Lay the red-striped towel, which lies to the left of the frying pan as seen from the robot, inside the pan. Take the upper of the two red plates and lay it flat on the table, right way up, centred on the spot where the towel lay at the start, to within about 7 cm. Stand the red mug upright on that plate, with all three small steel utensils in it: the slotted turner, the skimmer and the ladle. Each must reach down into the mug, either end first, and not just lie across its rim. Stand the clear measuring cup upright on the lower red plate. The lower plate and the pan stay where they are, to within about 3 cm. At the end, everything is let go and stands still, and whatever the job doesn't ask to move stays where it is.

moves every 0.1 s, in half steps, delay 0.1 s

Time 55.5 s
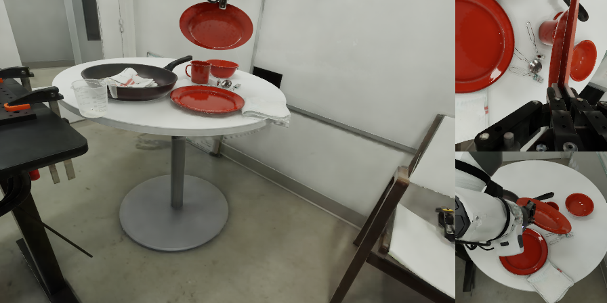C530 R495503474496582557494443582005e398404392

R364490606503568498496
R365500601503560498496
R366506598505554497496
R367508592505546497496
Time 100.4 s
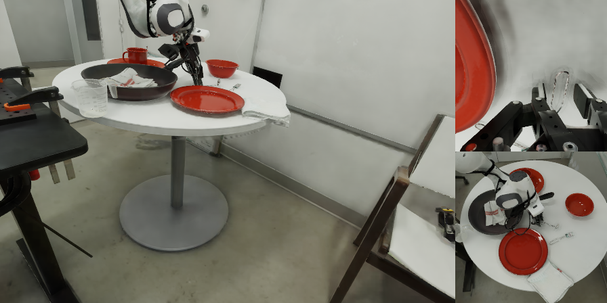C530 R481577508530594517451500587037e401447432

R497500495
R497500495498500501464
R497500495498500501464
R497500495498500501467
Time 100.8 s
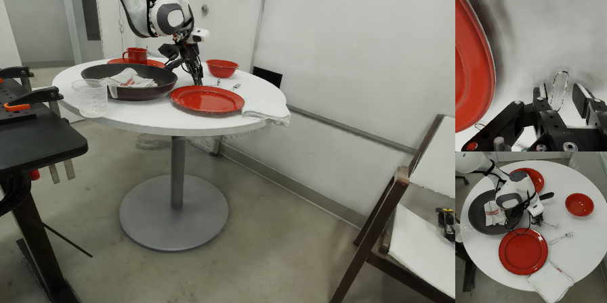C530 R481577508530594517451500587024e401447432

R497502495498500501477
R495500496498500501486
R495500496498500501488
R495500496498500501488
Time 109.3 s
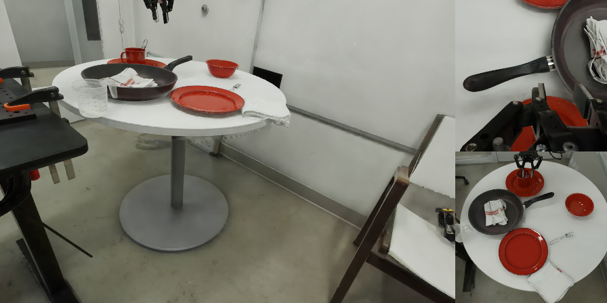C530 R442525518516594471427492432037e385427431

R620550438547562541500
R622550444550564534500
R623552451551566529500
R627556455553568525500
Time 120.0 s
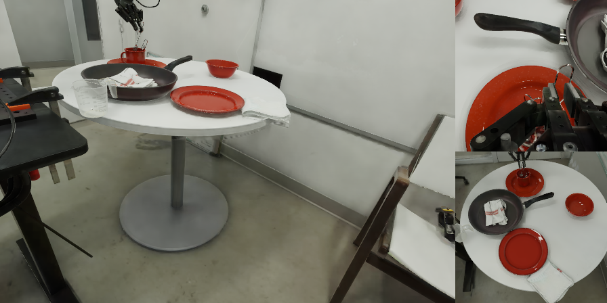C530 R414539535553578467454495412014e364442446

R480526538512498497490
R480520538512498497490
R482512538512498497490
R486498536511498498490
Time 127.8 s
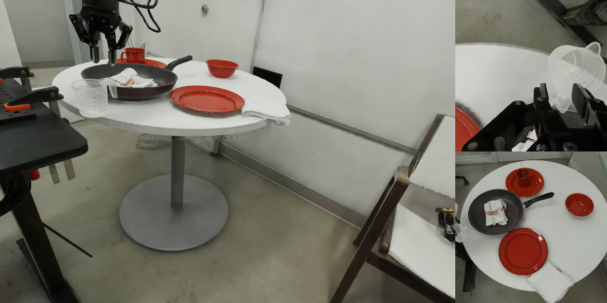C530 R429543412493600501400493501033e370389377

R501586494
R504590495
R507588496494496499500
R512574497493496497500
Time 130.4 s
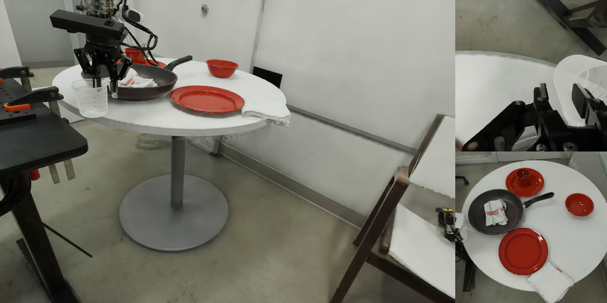C530 R428562411492600499400492501030e384397395

R498494501502500499471
R499492498500500500481
R498492497500500500490
R497494495
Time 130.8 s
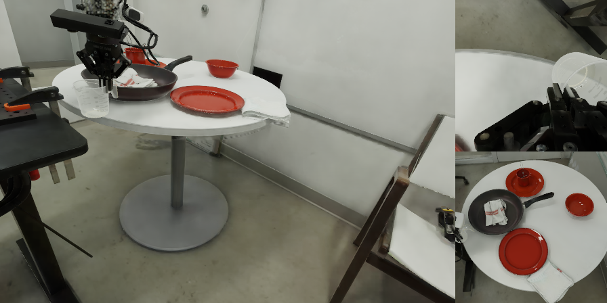C530 R428561412493600500400493500005e383397395

R497486492
R497476488
R495462486
R491450487
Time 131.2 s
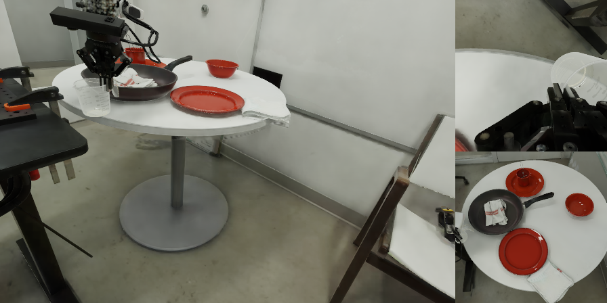C530 R429559411494600500400494500004e382396393

R486438493
R482430495
R496428505501504504497
R510430515501504504497
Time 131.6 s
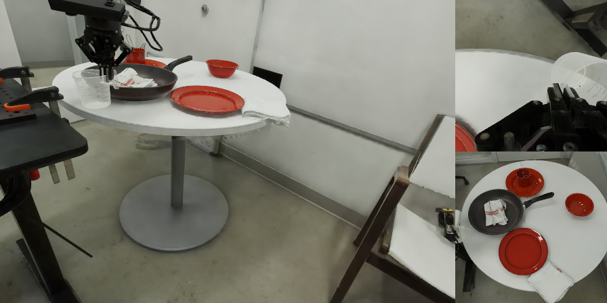C530 R430552410495600500400495499004e377392386

R547430534498504504497
R580430550498504504497
R615434567495504503497
R635440575493504504497
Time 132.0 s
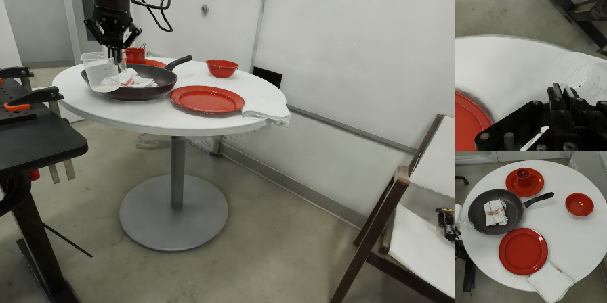C530 R437541416495600503400495499004e372390380

R645460586492504506497
R650484597490504507497
R651512606489504505497
R654530613487500506497
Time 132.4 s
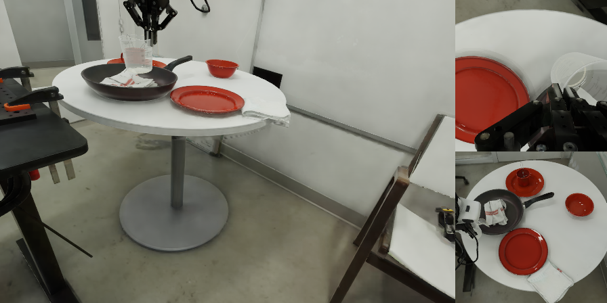C530 R457531429496600505400496500004e377392385

R655550612488498508497
R659562610490498507497
R659574600490498507497
R655582591492500506497
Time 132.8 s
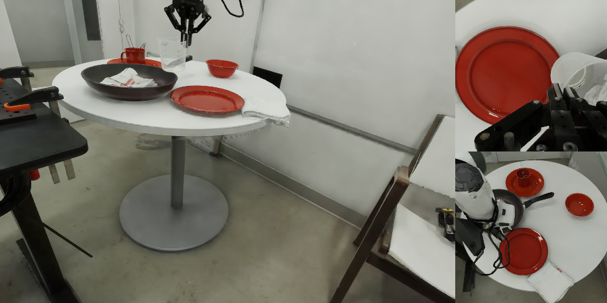C530 R477532445496600503400496501004e389403401

R637588579493500507497
R622592570493498507497
R591592552493498507497
R567590539494498506497
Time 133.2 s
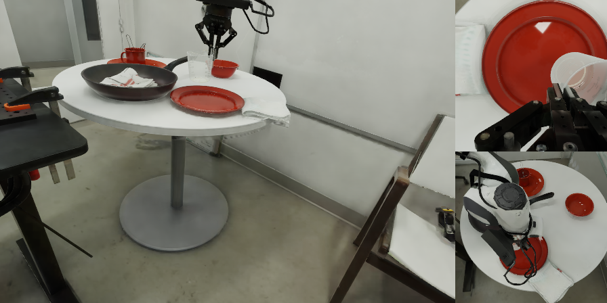C530 R496541456495600502400495501004e403419411

R540586526494500506497
R523582516496500505497
R511568509496500505497
R506556506
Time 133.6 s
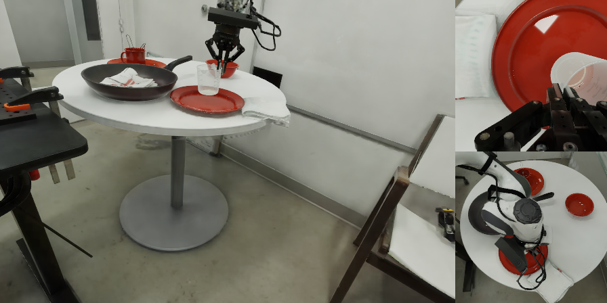C530 R502552459494600502400494501004e409430415

R505546504
R505540504
R505532504
R505528504
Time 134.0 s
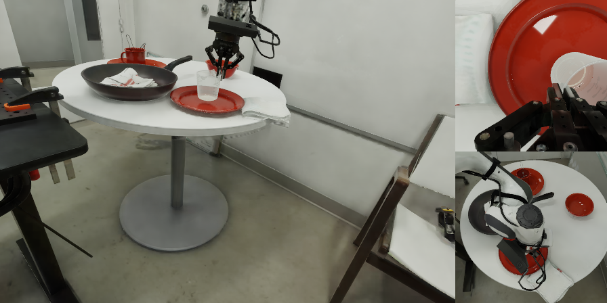C530 R502556459493600501400493501004e411433415

R505524504
R505522504
R504520502
R503514501
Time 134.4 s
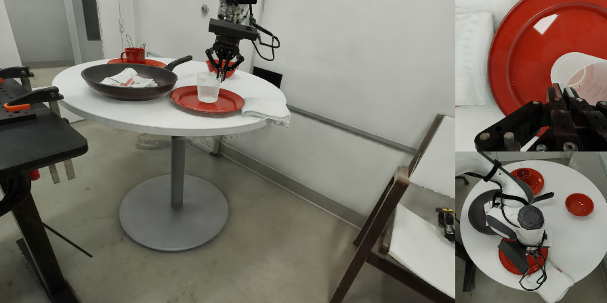C530 R502558460493600501400493501004e411435416

R500508500
R499508498
R499508498
R499508498
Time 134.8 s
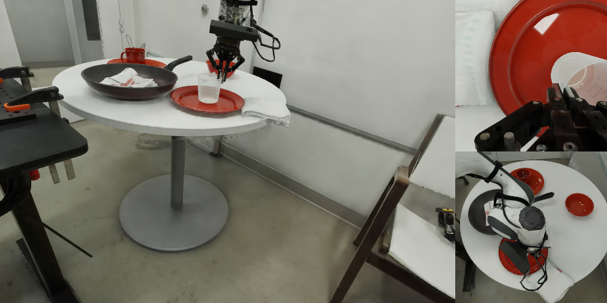C530 R503558460493600501400493501004e412436416

R496508498
R496506498
R496506498
R496506498
R496506498
R496506498
R496504498497500499540
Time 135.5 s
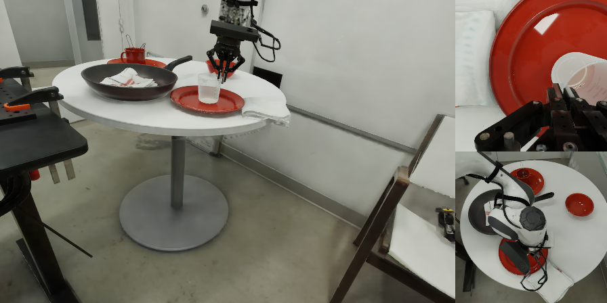C530 R503559460493600501400493501004e412436416

R496504498497500499540
R496500498497500499540
R502486499499500498535
R506450501501500497526
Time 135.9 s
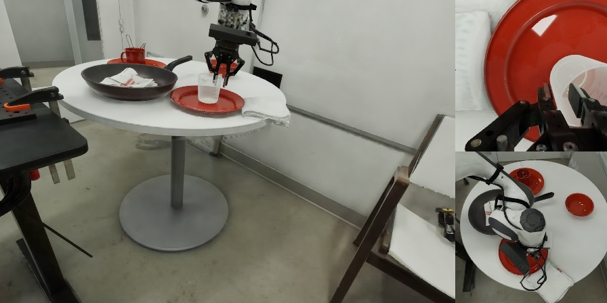C530 R502561460492600500400492500034e412437416

R506420501501500497516
R503386498499500498507
R497362492
R492360488
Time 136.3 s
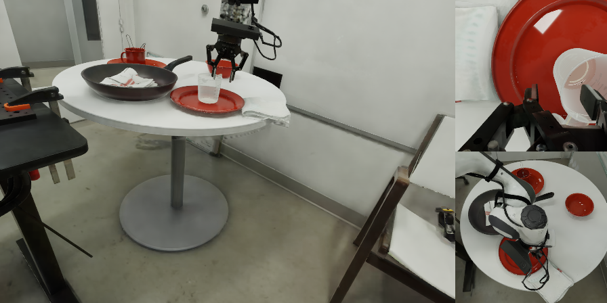C530 R504553462493600501400493499051e411434415

R488368486
R484396484
R483420482
R483446482496502501500
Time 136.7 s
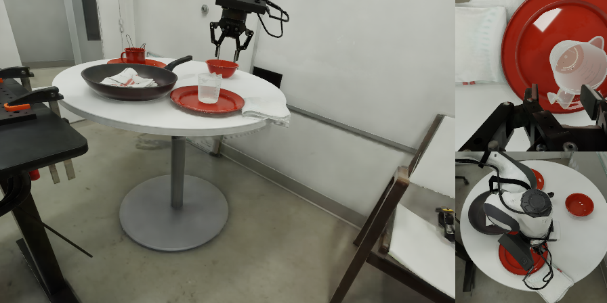C530 R505539462493600502400493499051e409428413

R483462482494502502500
R482470481494502502500
R482472481494502502500
R483470482496504501500
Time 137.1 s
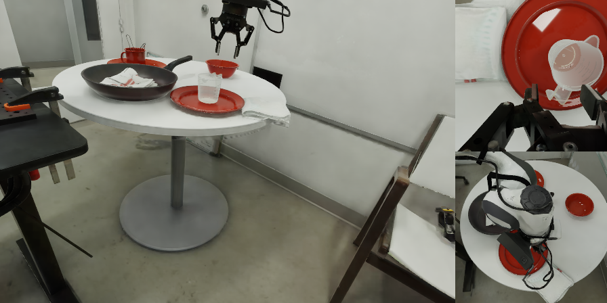C530 R505538462493600502400493499051e409427413

R483470482496504501500
R484472484
R485478488
R488488493
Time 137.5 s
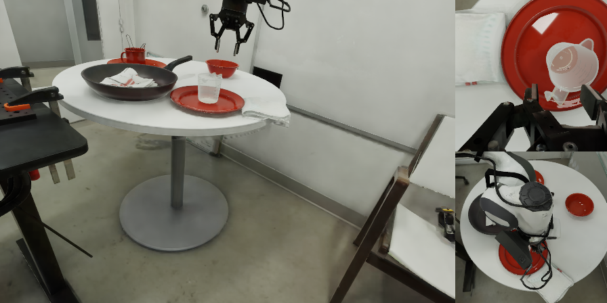C530 R504535460493600500400493501051e408425412

R493498497
R497504499
R503506501
R506504501
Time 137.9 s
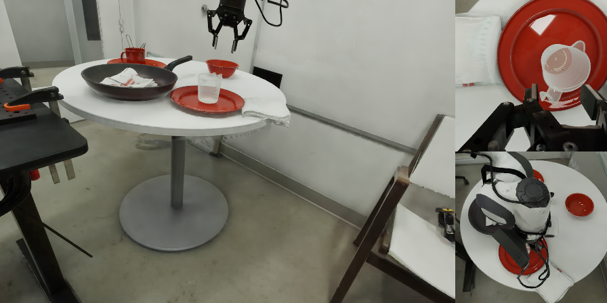C530 R502534460492600500400492501051e406423412

R507502503
R507502503
R508502504
R507502503
R508502504
R508502504
R508502504
R507502503
R507502503
R505504504
R504504502
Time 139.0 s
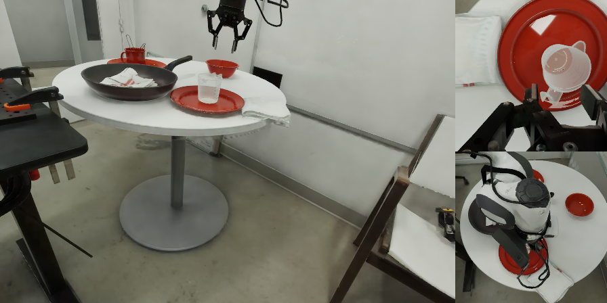C530 R502534460492600500400492501051e406423412

R504504502
R503504501
hold
hold
hold
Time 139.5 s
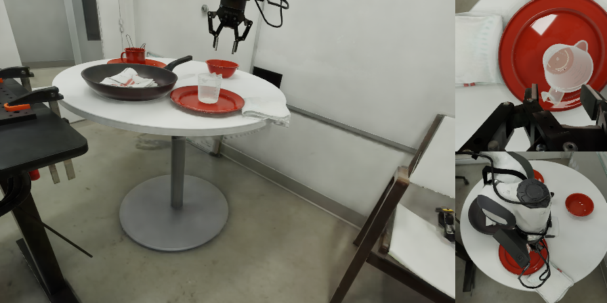C530 R503534460493600500400493501051e407424412

done
